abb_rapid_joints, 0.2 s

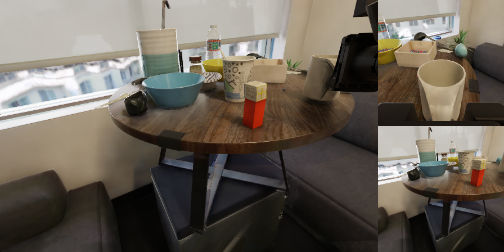R joints 22 100 29 42 64 27, 358 -10 55, 69 -69 -21, -71 -71 -2, 18. Camera 207 493 189, 74 -48 -47, -57 -82 -6
MoveAbsJ [22.1,99.6,28.6,42.4,64.1,27.3], vmax, fine, tool0;
g_MoveTo 17.6;

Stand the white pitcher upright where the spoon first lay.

MoveAbsJ [22.7,101.6,26.8,46.4,66.7,26.2], vmax, fine, tool0;
g_MoveTo 0.0;
